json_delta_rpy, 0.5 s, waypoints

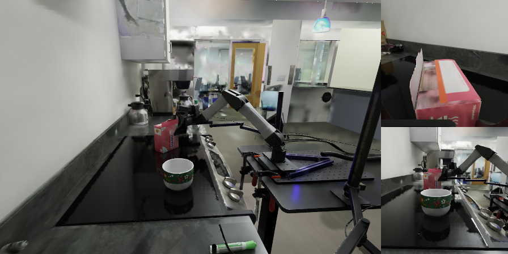R 528 -240 88, 82 57 -5, 57 -82 -2, 63. Camera 500 814 441, -7 -95 -29, -100 8 0

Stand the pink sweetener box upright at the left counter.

{"arm": {"position": {"x": 29.1, "y": 79.5, "z": 42.8}, "rotation": {"roll": -1.2, "pitch": -5.7, "yaw": 3.3}, "grip": 0.69}}
